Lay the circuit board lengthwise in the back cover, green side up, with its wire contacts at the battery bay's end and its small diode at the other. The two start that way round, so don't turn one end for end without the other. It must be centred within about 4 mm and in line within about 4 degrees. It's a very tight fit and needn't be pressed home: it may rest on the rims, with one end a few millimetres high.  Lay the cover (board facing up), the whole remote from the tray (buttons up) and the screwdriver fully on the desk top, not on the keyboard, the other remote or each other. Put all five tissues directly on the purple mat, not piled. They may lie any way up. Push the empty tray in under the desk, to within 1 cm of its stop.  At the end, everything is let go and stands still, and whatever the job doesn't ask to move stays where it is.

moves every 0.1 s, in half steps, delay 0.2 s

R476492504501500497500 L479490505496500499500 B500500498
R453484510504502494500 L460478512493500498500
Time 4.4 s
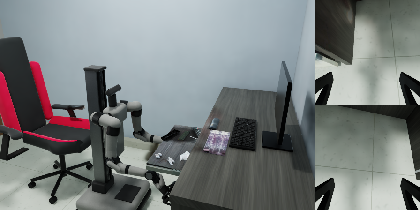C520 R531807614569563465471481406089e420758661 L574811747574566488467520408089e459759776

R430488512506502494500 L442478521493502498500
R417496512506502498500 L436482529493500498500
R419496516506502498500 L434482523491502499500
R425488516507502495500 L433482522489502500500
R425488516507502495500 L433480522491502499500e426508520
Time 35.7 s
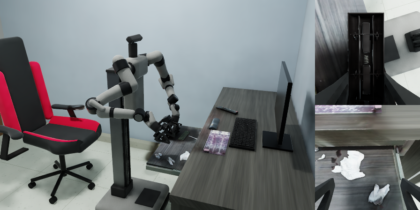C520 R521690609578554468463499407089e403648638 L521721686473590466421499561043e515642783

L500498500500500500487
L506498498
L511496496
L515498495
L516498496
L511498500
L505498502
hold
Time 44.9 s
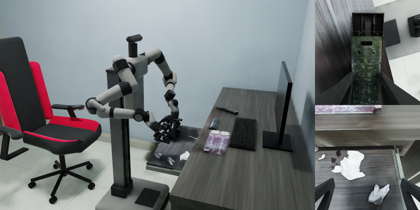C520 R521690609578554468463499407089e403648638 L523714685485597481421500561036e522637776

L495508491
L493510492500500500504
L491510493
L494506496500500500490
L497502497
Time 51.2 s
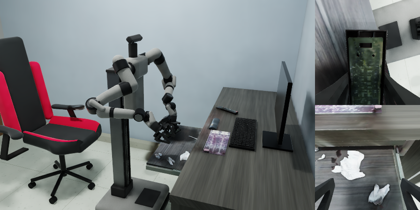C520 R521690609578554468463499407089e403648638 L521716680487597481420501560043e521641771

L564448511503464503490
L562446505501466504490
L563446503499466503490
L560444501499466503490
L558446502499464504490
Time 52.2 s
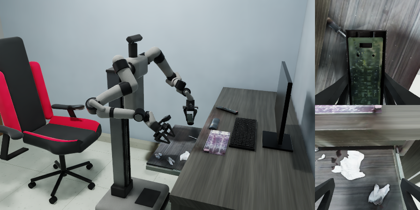C520 R521690609578554468463499407089e403648638 L556690682500597477400501503043e527637767

L499494498
L494498500
L492500501
L492500501
L492500503
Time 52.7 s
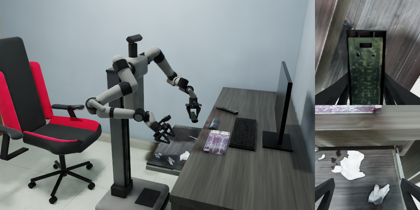C520 R521690609578554468463499407089e403648638 L560687682502597477400501496043e529636765

L494498502
hold
hold
hold
L522496507501494502490
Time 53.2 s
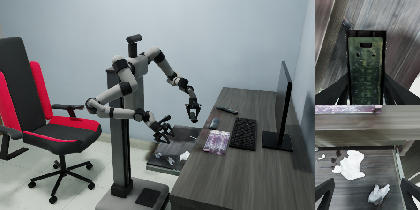C520 R521690609578554468463499407089e403648638 L560687682501597477400500496043e529636765

L543494514501488502490
L569490520499484498490
L572486516499484498490
L562488511498488501490
L564486511497488499490
L569486513497486499490
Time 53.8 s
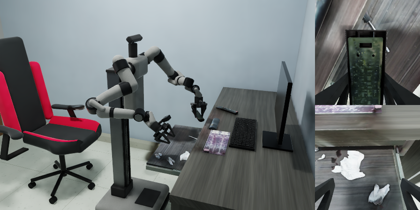C520 R521690609578554468463499407089e403648638 L573687687502598478401498483043e531634764

L571488514499486498490
L571486513499486498490
L571484513497486499490
L571484514497486499490
L570488517499486498490
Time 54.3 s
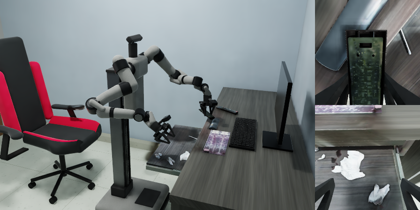C520 R521690609578554468463499407089e403648638 L590685692505598479405499469043e534631760

L569492520499488498490
L570490521499488498490e514472476
L569494530499488498490e514472480
L567498533499490496490
L562504537499490496490
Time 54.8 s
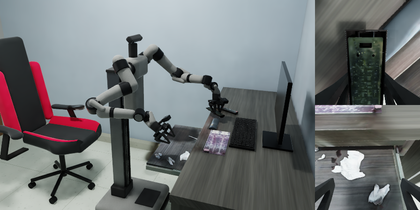C520 R521690609578554468463499407089e403648638 L605684698506598480409497459043e536627755

L552512536501492497490
L545514535
L537510527501498496490
L532508524
L524504514
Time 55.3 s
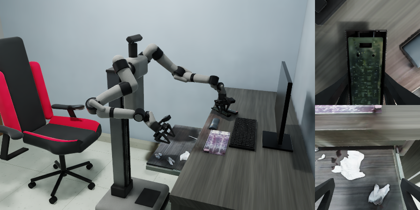C520 R521690609578554468463499407089e403648638 L617688707508598480412497452043e538624751

L518508508
L512510504501500496490
L510512503
L510512503
L508516505
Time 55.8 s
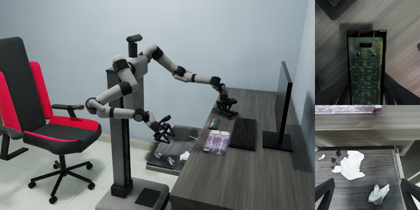C520 R521690609578554468463499407089e403648638 L620690710509597480413498451043e539623749

L508516505
L508514505
L505508502
L505502502
L505500502
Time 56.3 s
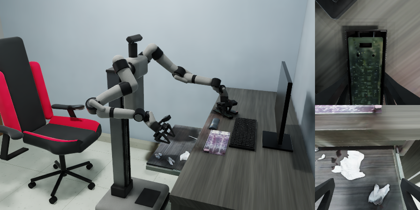C520 R521690609578554468463499407089e403648638 L621693711509597480413498451043e538623747

L505500502
L505500502
L506500504
L503500503
hold
hold
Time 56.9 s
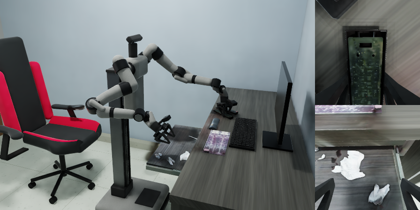C520 R521690609578554468463499407089e403648638 L622694711510597480413499451043e538624747

hold
L500500500500498500518
L500500500500498500518
L500498500500498500513
L501494497
L502496499
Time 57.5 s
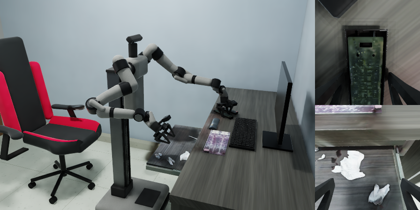C520 R521690609578554468463499407089e403648638 L622694711510597480413499451058e538624747

L500496500
L499496498
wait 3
L498476505
L496450508
L470452500497500499500
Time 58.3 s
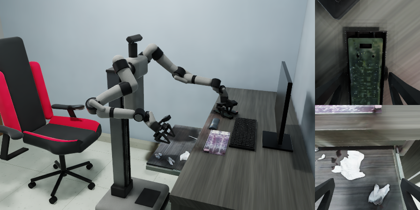C520 R521690609578554468463499407089e403648638 L622693711511597480413499450059e538624748

L447460494494498496500
L446486498
L442514504496496501500
L435518498495492498500
L424518483492494496500
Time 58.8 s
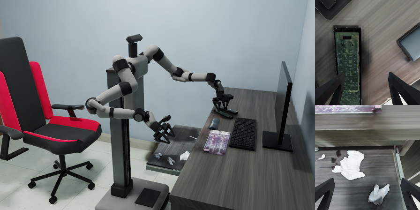C520 R521690609578554468463499407089e403648638 L613683709514596477414500450059e535628760

L424520485493496498500
L428518488493494498500
L429516487492494496500
L428518484492494496500
L430520483492494496500
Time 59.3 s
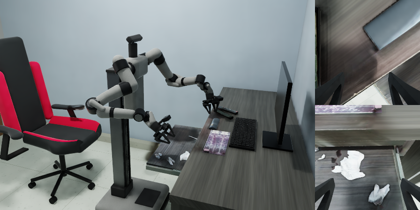C520 R521690609578554468463499407089e403648638 L596686705519594472416500445059e526642767

L428520477492494496500
L437522474493494494500
L442528468492492495500
L440532458488492496500
L451532452488492496500
